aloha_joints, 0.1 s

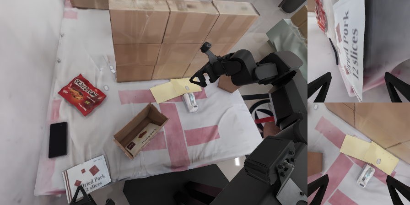R joints -73 56 70 -137 -63 -66 89, 481 -222 272, 46 9 -88, 20 -98 0, 99. L joints 29 -81 -110 103 -28 45 -28, 352 408 7, 85 -14 -50, -50 8 -86, 89. Torso joints 220. Base. Camera 338 208 711, 27 -37 -89, -56 -81 17
[0.500, -1.421, -1.928, 1.799, -0.482, 0.793, -0.497, 0.89, -1.281, 0.973, 1.227, -2.395, -1.104, -1.153, 1.553, 0.99, 0.220, 0.000, 0.000, 0.000]

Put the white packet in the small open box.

[0.500, -1.421, -1.928, 1.799, -0.482, 0.793, -0.497, 0.88, -1.281, 0.973, 1.227, -2.395, -1.104, -1.153, 1.553, 0.99, 0.220, 0.000, 0.000, 0.000]
